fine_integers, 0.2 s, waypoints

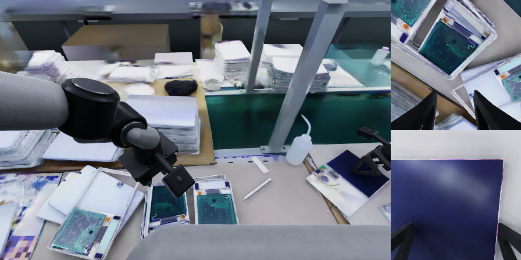R 445 -529 29, 17 25 -95, 50 -85 -14, 89. L 297 150 207, 1 1 -100, -71 71 0, 40. Base. Camera 63 60 600, 70 0 -71, 0 -100 0
44511,-52923,2910,-28232,-7364,-3432,8887,29729,14973,20711,-11973,28965,50,3957,0,0,0

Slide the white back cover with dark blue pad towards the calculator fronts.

43941,-51921,2909,-28244,-7361,-3422,8922,29752,14966,20730,-11957,28958,51,3968,0,0,2
